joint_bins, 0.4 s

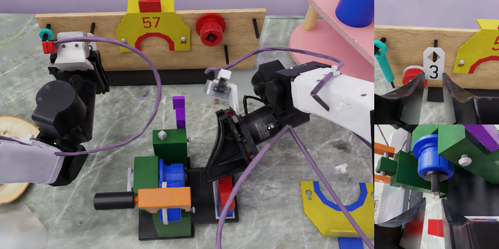R joints 20 118 79 -57 -75 -46, 262 -44 110, -35 90 -26, 67 5 -74, 23. L joints -21 109 44 71 -24 1, 487 193 165, 99 5 9, 5 -100 2, 27. Camera 5 -10 706, 51 1 -86, 1 -100 -1

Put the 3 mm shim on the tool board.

128 128 128 128 128 128 70 128 130 130 128 127 128 46
